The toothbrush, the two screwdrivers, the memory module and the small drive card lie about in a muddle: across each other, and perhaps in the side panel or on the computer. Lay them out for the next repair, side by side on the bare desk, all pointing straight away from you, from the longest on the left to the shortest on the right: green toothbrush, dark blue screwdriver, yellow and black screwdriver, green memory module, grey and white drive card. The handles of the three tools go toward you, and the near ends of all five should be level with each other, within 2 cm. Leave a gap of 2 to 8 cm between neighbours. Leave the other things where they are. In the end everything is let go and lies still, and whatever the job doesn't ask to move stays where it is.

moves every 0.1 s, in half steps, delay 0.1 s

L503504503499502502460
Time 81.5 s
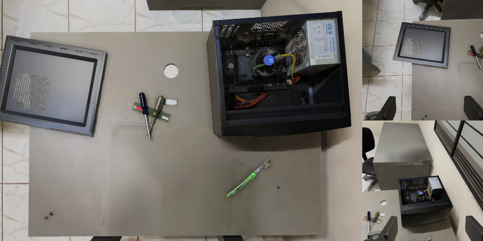C589 R538542174519557580598489485088 L385581198498589546600502500088

L507508505498506504460
L522532520495522511460
L534552532493534516477
L555586553489556526493
L566602562486568531500
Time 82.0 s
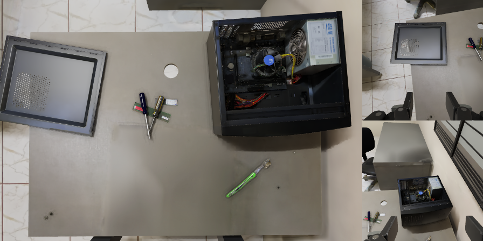C589 R538542174519557580598489485088 L389588203498590543598509484047

L577618573485580535500
L577618573485580533500
L579622574484582530500
L579622574483582529500
L580622575483584528500
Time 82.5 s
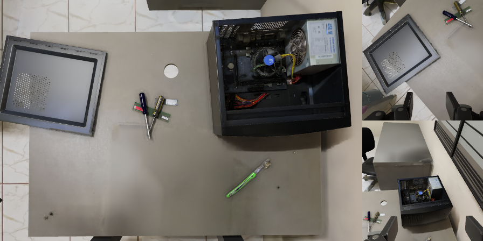C589 R538542174519557580598489485088 L406614219499594533565526429047

L580620575484586526500
L580620575486586522500
L580620575484586521500
L580620575486586518500
L580620575484588517500
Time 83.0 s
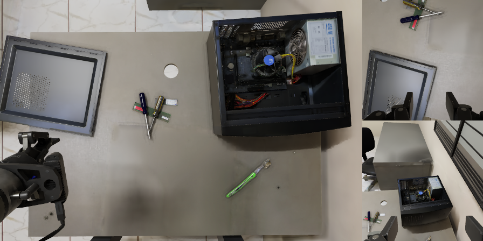C589 R538542174519557580598489485088 L424642236499598522500522402047

L579620574485588515500
L580620575485588513500
L581620573484588511500
L581622573485588509500
L578620572486586507500
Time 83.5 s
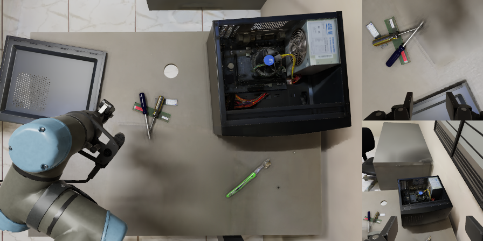C589 R538542174519557580598489485088 L443669254500599510434507425047

L576618571487584505500
L564598559488570503500
L553580548488558501500
L530546526494534499500
L518528514496520500500
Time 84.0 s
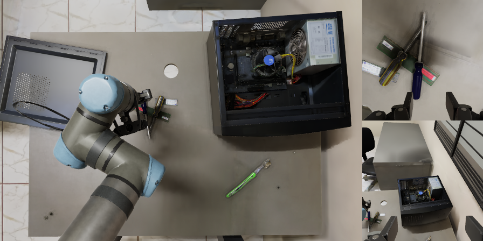C589 R538542174519557580598489485088 L457691268500600501404500473047

L504510502
L504506502
hold
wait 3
L509506500500504500500
L518512499500506500500
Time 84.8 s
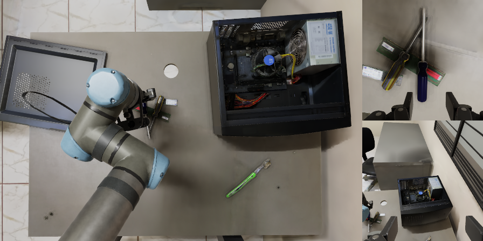C589 R538542174519557580598489485088 L459693269500600499402500478047

L518532499500506500500
L511550500
L504562502
L502564501
L501546498
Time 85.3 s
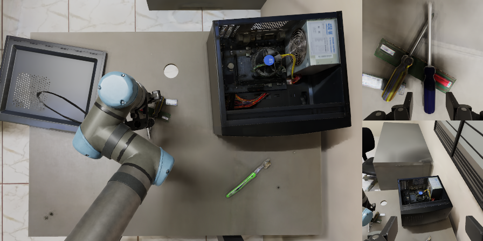C589 R538542174519557580598489485088 L462702269500600500402500481047

L501528498
L499510497500502500465
L498504499500502500465
L498500499500500500467
L500500500500500500483
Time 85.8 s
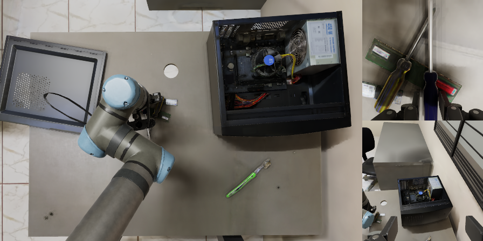C589 R538542174519557580598489485088 L462707269500600499402500482024

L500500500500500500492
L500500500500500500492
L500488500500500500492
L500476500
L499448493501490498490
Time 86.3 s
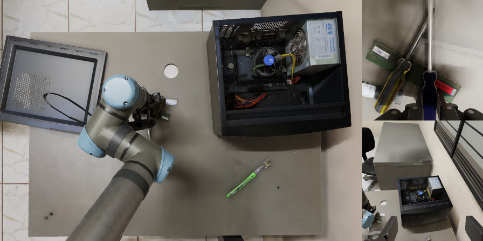C589 R538542174519557580598489485088 L462707269499600499402499482020

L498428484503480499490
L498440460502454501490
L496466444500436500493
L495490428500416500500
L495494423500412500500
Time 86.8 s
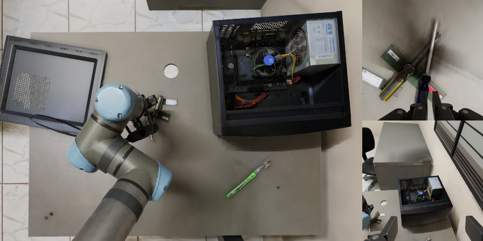C589 R538542174519557580598489485088 L461696261500600500412500452010

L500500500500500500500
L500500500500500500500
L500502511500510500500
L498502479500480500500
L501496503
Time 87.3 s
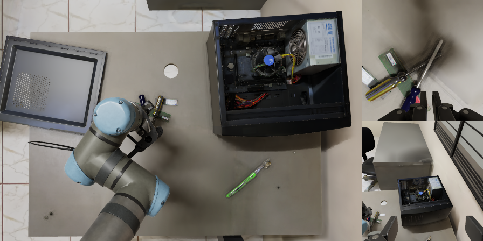C589 R538542174519557580598489485088 L460697255500600499425499434011

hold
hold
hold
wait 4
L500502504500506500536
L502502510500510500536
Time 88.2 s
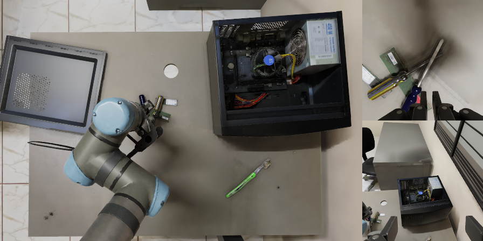C589 R538542174519557580598489485088 L460696255500600500424500435012

L503506532500532500534
L505512548500550500521
L505516559500562500508
L505516559502562501500
L504512541502544501500
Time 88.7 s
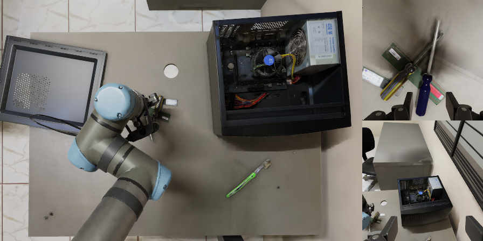C589 R538542174519557580598489485088 L461697264500600500408500462047

L502510525500526500500
L499506506499508502500
L500504504
hold
hold
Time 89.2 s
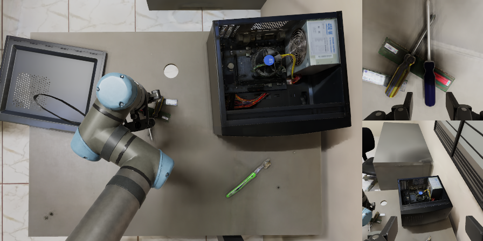C589 R538542174519557580598489485088 L462698269500600501403500478047

hold
L501504498
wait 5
L497508497498498499500
L495514496
L495534496
L498548499
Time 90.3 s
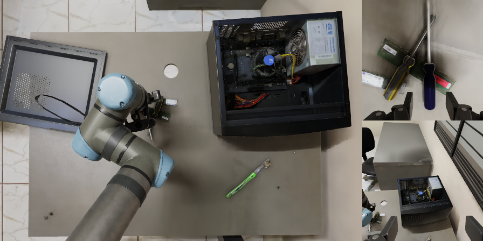C589 R538542174519557580598489485088 L462701268500600500403500477047

L498544499
L500528500
L500510500498498499465
L500506500498498499465
L499500502500500500467
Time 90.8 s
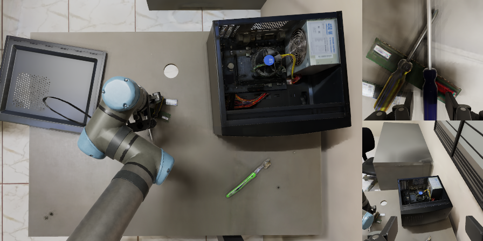C589 R538542174519557580598489485088 L462708268500600499403500476037

L499500502500500500483
L498500499500500500492
L500500500500500500492
L500500500500500500492
hold
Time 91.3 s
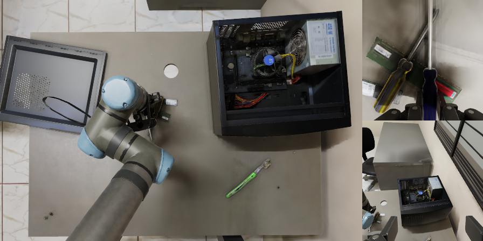C589 R538542174519557580598489485088 L462708268500600499403500476020

hold
L500488500
L500476500
L499448493500490500490
L498428484500482500490
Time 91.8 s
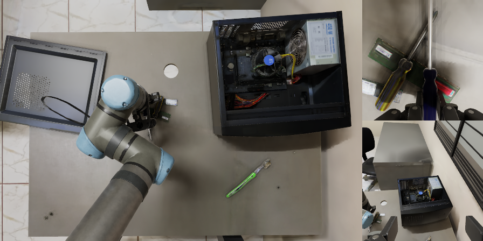C589 R538542174519557580598489485088 L461705268500600499403499476020

L497440462500456500490
L498464445502438501490
L497488429502418501490
L496492424502414501490
L494496419500408500490
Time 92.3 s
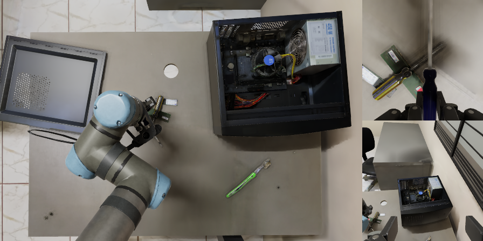C589 R538542174519557580598489485088 L460697257500600499422499437020

L494494419500408500490
L494494419502408501490
L496496420502408501490
L497496418502408501490
L497496418500408500490
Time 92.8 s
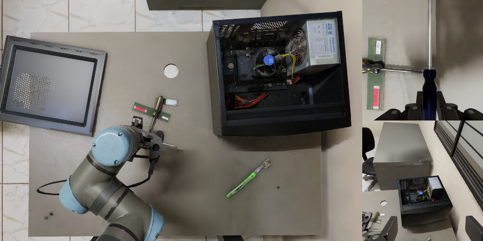C589 R538542174519557580598489485088 L459696237499600499486499401020

L497496418500408500490
L496496420500408500490
L494496419502408501490
L495496417502408501490
L495496417502408501490
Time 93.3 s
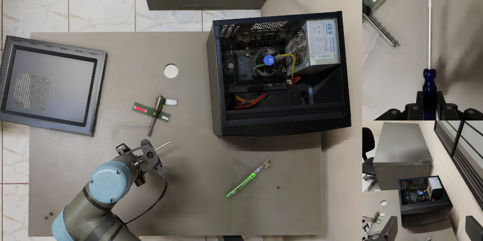C589 R538542174519557580598489485088 L458696218499600499556499417020

L497496418501408498490
L496496420501410498490
L496498420500410500490
L498510431500422500490
L498524440500434500490
